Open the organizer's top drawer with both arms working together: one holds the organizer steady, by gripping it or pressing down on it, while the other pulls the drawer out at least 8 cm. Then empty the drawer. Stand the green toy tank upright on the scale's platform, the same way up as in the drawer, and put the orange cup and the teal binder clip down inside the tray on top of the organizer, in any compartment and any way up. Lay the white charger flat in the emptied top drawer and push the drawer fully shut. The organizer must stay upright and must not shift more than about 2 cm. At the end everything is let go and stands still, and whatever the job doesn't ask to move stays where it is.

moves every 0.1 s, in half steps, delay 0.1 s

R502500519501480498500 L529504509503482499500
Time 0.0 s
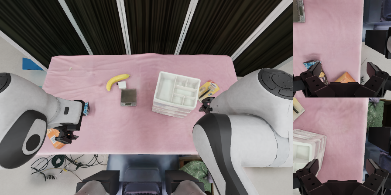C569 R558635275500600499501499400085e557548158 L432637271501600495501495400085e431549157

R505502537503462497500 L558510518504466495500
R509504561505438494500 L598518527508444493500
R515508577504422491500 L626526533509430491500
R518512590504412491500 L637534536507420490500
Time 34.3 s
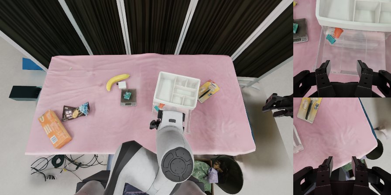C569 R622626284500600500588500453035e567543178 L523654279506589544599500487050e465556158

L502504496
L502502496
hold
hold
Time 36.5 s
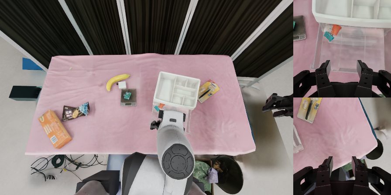C569 R622626284500600500588500453035e567543178 L523655278506591542599499486050e482585141

L497496503
hold
hold
hold
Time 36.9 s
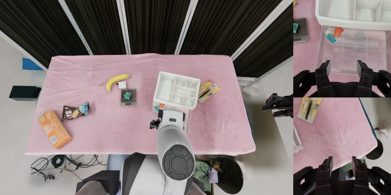C569 R622626284500600500588500453035e567543178 L523654279505590543599501487050e483587140

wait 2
L498500499500500500500e495490502
L488498503502500505500e490478507
L475494511506502511500e481458513
L462490520511506520500e470432523
L455488526513510524500e457406536
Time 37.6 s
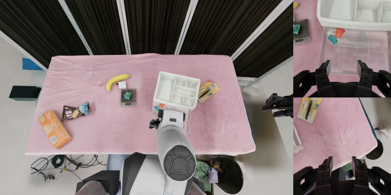C569 R622626284500600500588500453035e567543178 L521653280502589545599504486050e483586140

L463494523513518526500e444382549
L477502516511526525500e434368562
L499512506510536522500e426364572
L519522498508542517500e424368580
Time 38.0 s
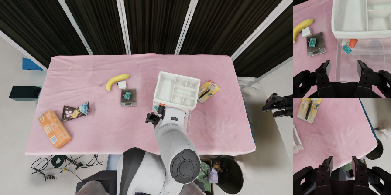C569 R622626284500600500588500453035e567543178 L515649286491583554596522482050e480577145

L535532485504546511500e424378584
L546538477500546504500e431394583
L546538471497540501500e439412576
L537534471496532500500e451432563
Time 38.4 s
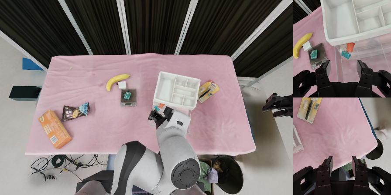C569 R622626284500600500588500453035e567543178 L518650288495579561589532466050e473565152

L527528475495522498500e463450547
L516522479495516498500
L510518483495510496500
L507514484496510498500
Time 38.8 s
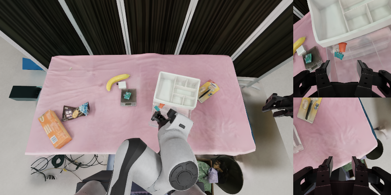C569 R622626284500600500588500453035e567543178 L521652286499580560586531459050e470559157

L507512484498510499500
L505512485498508499500
L502508490
L500504496
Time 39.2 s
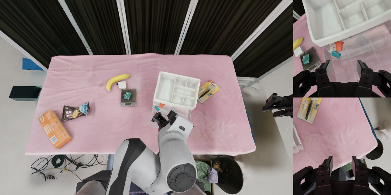C569 R622626284500600500588500453035e567543178 L522654285502580559584531456050e468557159

hold
hold
hold
hold
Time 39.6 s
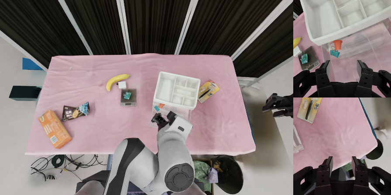C569 R622626284500600500588500453035e567543178 L522654284503581559584530455050e467556160

hold
L502522521500498500479
L504546539500498500479
L505564557500498500483
L507572567498500499492
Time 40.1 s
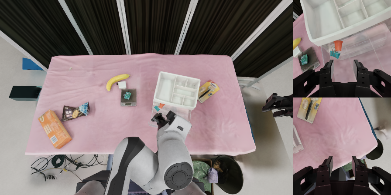C569 R622626284500600500588500453035e567543178 L522657286502580560584531455033e470557163

L510560570
L511550569
L512536560
L511530553
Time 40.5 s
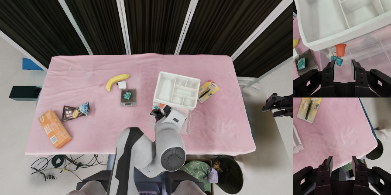C569 R622626284500600500588500453035e567543178 L521666295502580560584531456029e478558174

L512518536
L510512522
L510506511
L510506507
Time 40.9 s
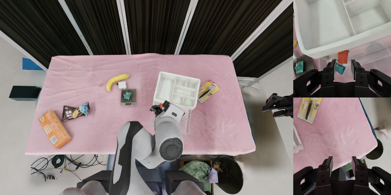C569 R622626284500600500588500453035e567543178 L521669300502580560585530457029e480558180

L507506508
L505504509
L503504508
L501502507
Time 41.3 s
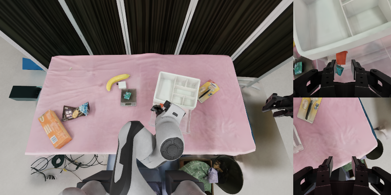C569 R622626284500600500588500453035e567543178 L522669300503580559585530456029e481558181

hold
hold
hold
hold
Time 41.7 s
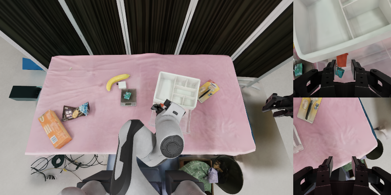C569 R622626284500600500588500453035e567543178 L522669301503581559584530455029e481558182

hold
L498506505
L495512511
L494518517
L495518522
L498512519
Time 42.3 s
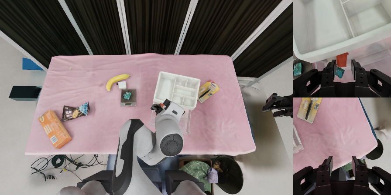C569 R622626284500600500588500453035e567543178 L522671302502581558584530455029e482558184

L499504513
L501500507
hold
L501498503503500499471
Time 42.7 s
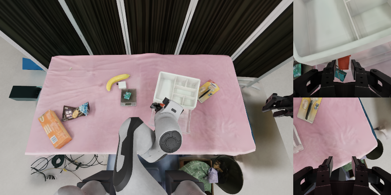C569 R622626284500600500588500453035e567543178 L521673304502581558584530455029e482559186

L501498503503500499471
L499500502502500501473
L499500502502500501480
L499500502502500501480
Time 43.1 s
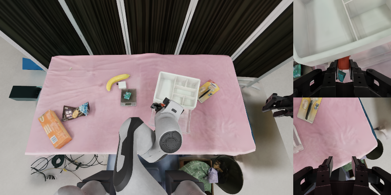C569 R622626284500600500588500453035e567543178 L522672304503581558584530455020e482559186

L497500501502500501480
hold
hold
hold
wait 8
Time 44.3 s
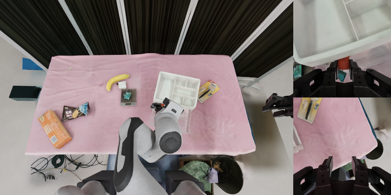C569 R622626284500600500588500453035e567543178 L521672304502581559584530455020e483559186

hold
L500498496499494497490
L500498491499488493490
L498498490498482490490
L499496488496478489490
L497498488496476489490
L496498489494476489490
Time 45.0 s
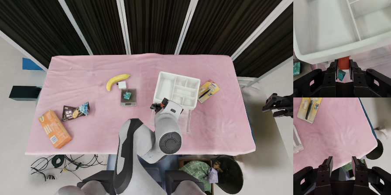C569 R622626284500600500588500453035e567543178 L521672304503581559588527460020e483559185

L498500490494476489490
L498500490493476490490
L498500490492474490490
L498500490492474490490
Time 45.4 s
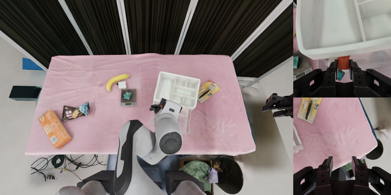C569 R622626284500600500588500453035e567543178 L521672303502581558592521468020e483560184

L500500491492474490490
L500500491493474490490
L500502491493474492490
L500502491493474492490
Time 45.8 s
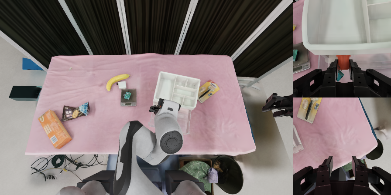C569 R622626284500600500588500453035e567543178 L521672302501582557596515477020e483560183

L501500492493474490490
L501500492492474490490
L501500492492474490490
L503498493492474490490
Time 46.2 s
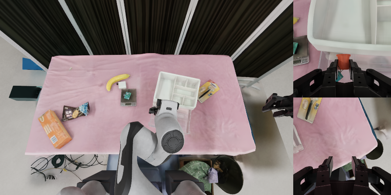C569 R622626284500600500588500453035e567543178 L520672302500583555599509487020e483560182

L503498493493474490490
L504498491493476490490
L505498489493474492490
L505498489493474492490
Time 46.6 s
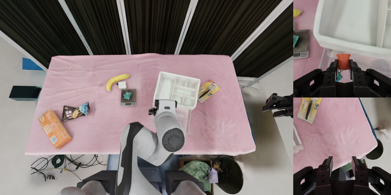C569 R622626284500600500588500453035e567543178 L519672301498584554600504497020e484561181

L505496489494474493490
L503496488495474496490
L500496485497474497490
L499496482496472498490
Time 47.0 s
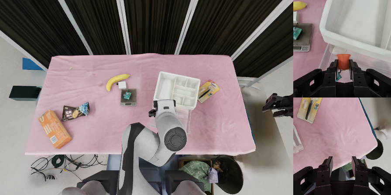C569 R622626284500600500588500453035e567543178 L519672300496585552600500508020e484562178

L498496481498472499490
L498496481497472501490
L497496483497472501490
L497496483497472501490
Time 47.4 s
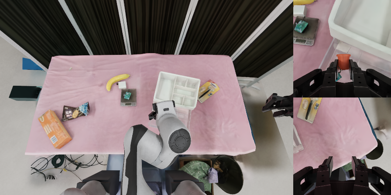C569 R622626284500600500588500453035e567543178 L518672298491586551598500519020e486565174

L497496483497472501490
L498496481497472501490
L500496485497478501490
L503496488497486501490
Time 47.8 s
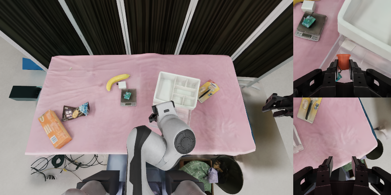C569 R622626284500600500588500453035e567543178 L517672296485586549595500530020e488568170

L503496493498490499490
L503496493498492499490
L503462493496494498490
L504430491496494500490
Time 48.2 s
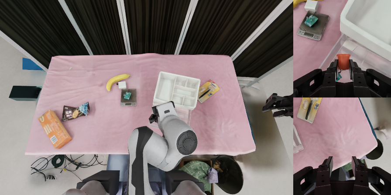C569 R622626284500600500588500453035e567543178 L516672296483585549595500533020e488569168

L508390493
L508364493
L512370523489492499490
L517386554482484496490
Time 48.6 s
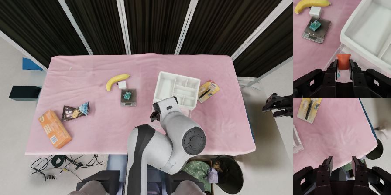C569 R622626284500600500588500453035e567543178 L518657296484586549593498536020e485568164

L525428599471474491490
L532460633463466485490
L535484639460464482490
L540490630461466480490
